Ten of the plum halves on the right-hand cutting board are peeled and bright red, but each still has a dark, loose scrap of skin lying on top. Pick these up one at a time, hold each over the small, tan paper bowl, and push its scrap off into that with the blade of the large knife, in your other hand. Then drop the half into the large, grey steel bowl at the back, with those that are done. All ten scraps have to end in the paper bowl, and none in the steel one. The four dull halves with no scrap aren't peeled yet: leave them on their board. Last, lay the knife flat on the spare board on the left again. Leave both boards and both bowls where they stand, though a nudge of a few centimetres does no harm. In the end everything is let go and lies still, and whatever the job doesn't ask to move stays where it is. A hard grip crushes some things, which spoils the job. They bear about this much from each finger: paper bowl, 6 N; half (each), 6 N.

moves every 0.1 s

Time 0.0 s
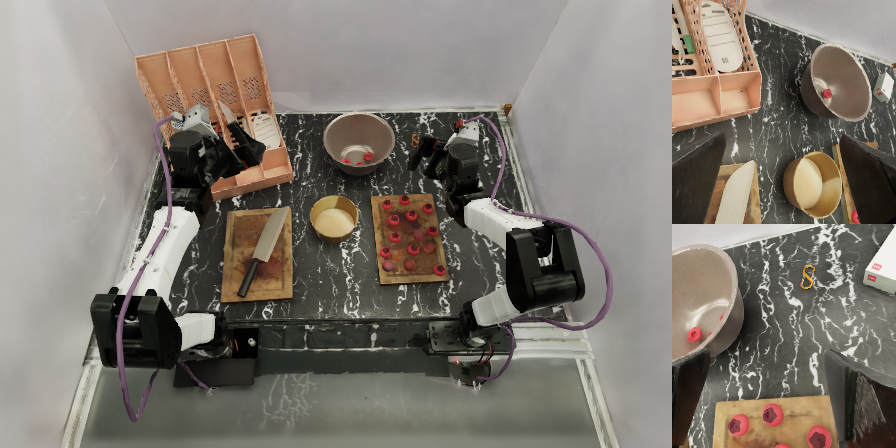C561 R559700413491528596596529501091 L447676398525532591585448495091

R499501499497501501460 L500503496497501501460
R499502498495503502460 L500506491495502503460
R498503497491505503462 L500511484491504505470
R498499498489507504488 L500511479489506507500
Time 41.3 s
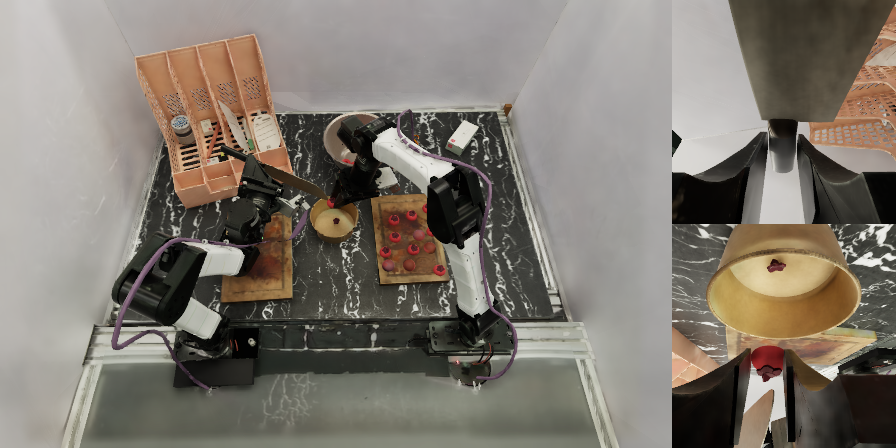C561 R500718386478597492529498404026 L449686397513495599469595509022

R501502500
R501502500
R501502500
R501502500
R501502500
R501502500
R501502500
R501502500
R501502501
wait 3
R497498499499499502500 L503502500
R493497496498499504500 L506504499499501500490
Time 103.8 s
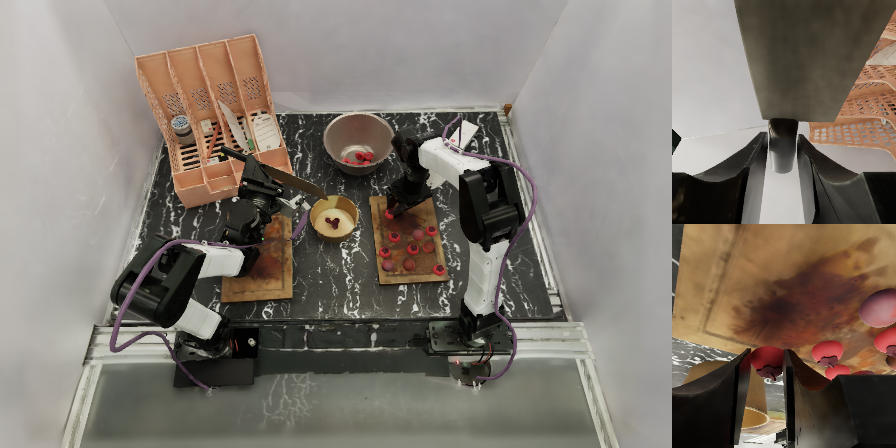C561 R539729388499600500552500414025 L449686397512495599470595509022

R472448499497514504500
R464463496495515505500
R460478496493516506500
R465491496492514505500
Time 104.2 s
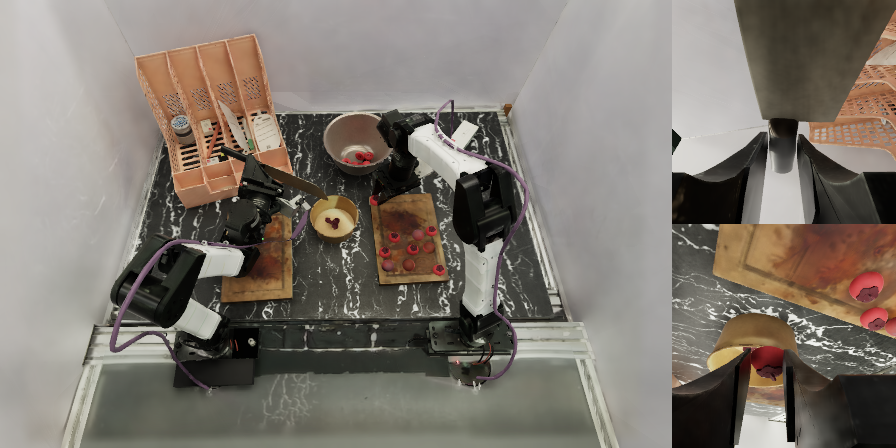C561 R527719390494600500543503410025 L449686397512495599470595509022

R464496496492514506500
R462494496494513507500
R458491497495512508500
R469490498497509506500
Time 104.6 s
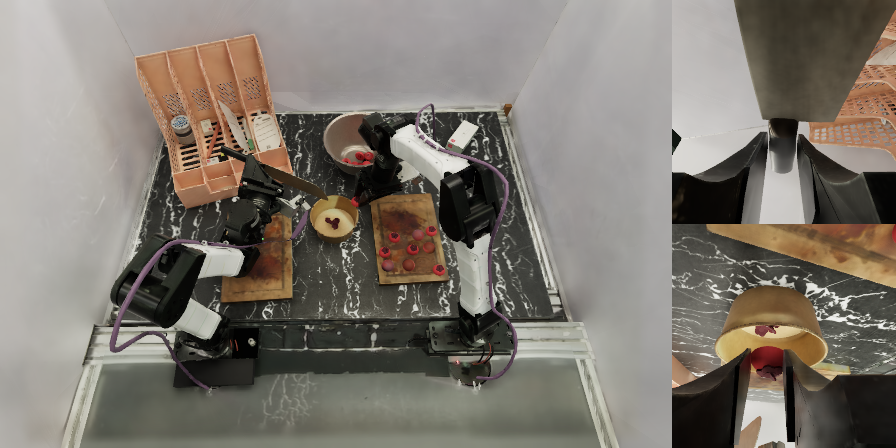C561 R515720389488599495536500407025 L449686397512495599470595509022

R472490497497508506500
R478491496497507506500
R477491497497506506500
R477491497498505506500
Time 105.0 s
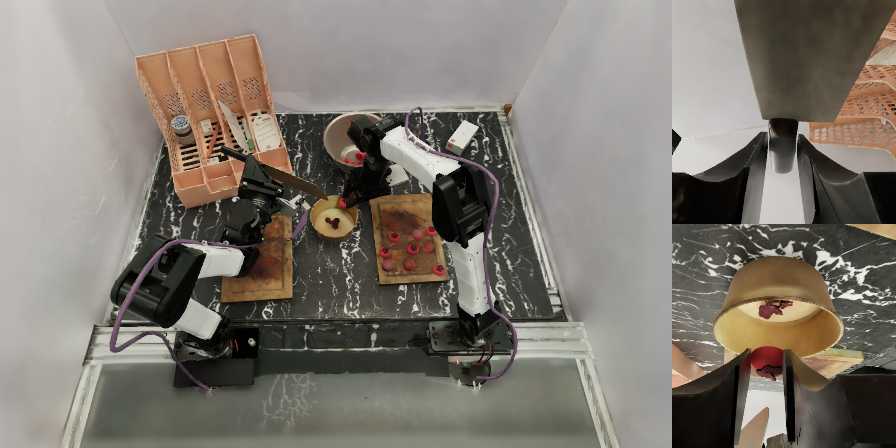C561 R508720388484598493532498405025 L449686397512495599470595509022

R480491499499504506500
R484491499499504505500
R486490502500504505500
R487490503501504505500
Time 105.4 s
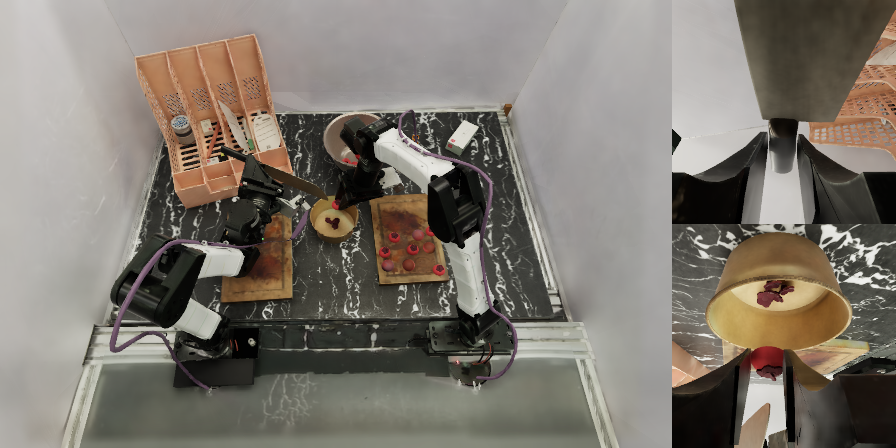C561 R503720386481598491531497405025 L449686397512495599470595509022

R487491503501503505500
R490491503501503504500
R495491503501502503500
R499491503
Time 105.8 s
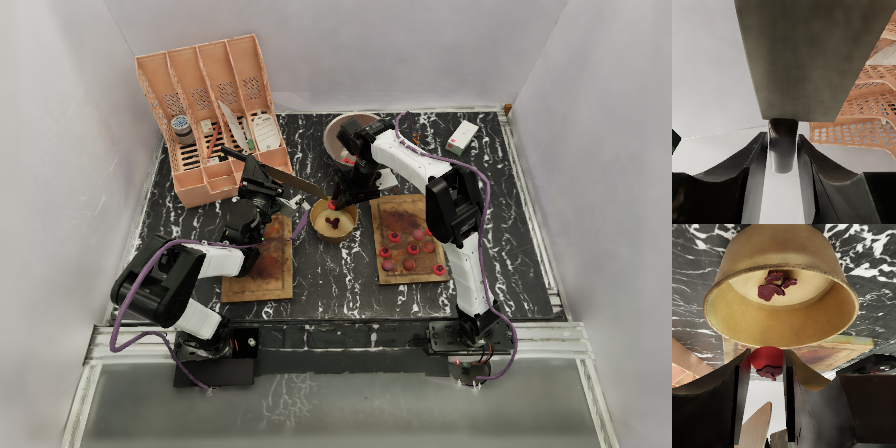C561 R501720386480598491530497405025 L449686397512495599470595509022

R500491503
R500491503
R500491503
R500491503
R500491503
R500491503
R500491502
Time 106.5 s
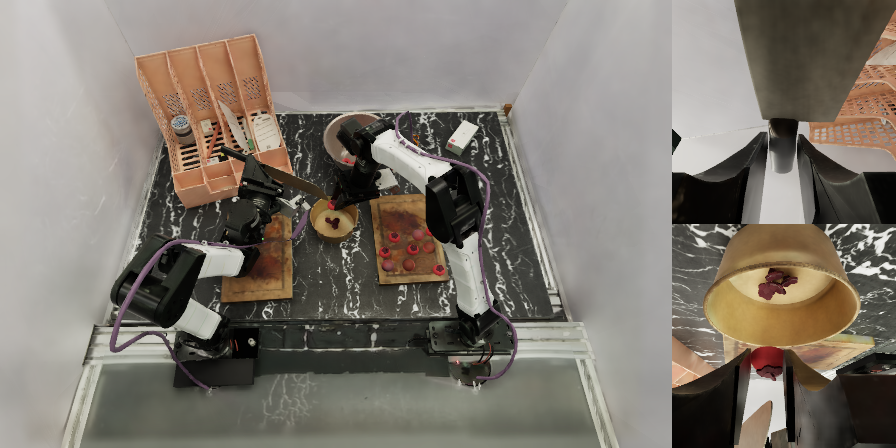C561 R501720386479597491530498405025 L449686397512495599470595509022

R500492502
R500492502
R500493501
R501493501
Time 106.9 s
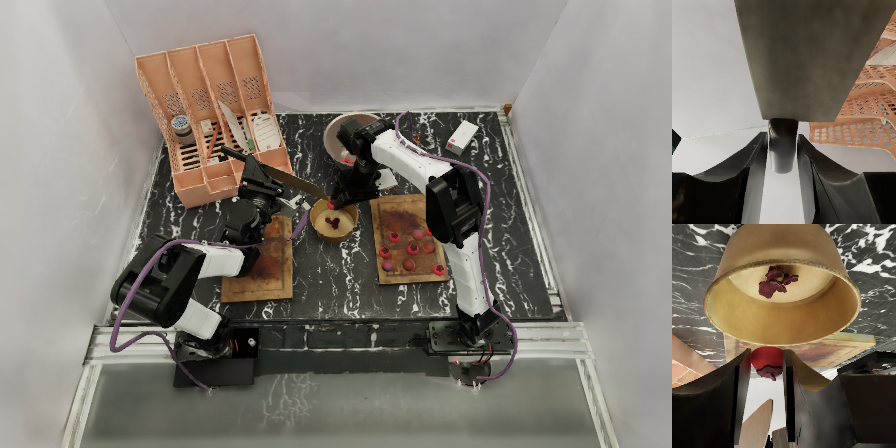C561 R501720386478597491529498404025 L449686397512495599470595509022

R501493501
R501496501
hold
R501503500
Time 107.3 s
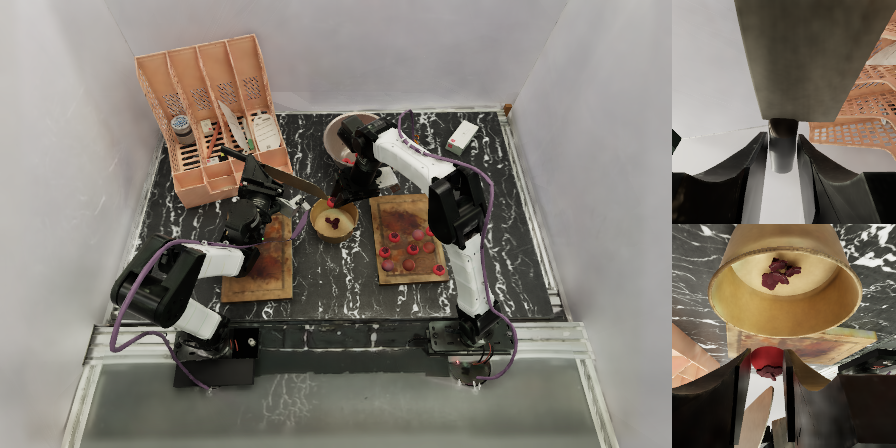C561 R500717386477597493529500404025 L449686397512495599470595509022

R501503500
R501503500
R501503500
R501503500
R501503500
R501503500
R501503500
R501503500
R501503500
R500503500
R497500497497500501500 L503499499
R493498494496499504500 L505497498501501500490
R491497492495499505500 L506497498
R490497492494499506500 L507497498
R490496492494499506500 L507497498501502500490
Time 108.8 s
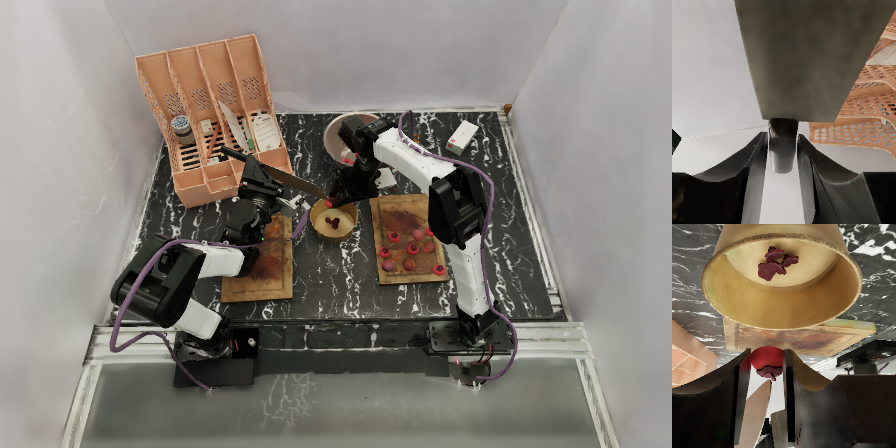C561 R499716385473596490529498404025 L449686397513495599470595509022

R490496492494499506500 L508497498
R490496491494499506500 L508498498
R489495491494499506500 L509499498500503500490
R489494491493499507500 L510500498
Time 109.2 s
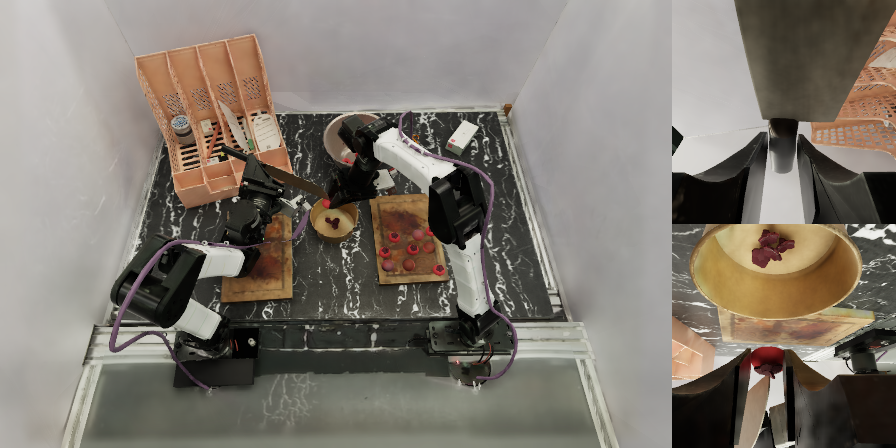C561 R497715384469594487530497405025 L450685396513494599471595510022

R488494490493499507500 L510500498
R488493490493499507500 L510501498
R488493490493499507500 L510501498499503501490
R490495492494499506500 L508501498
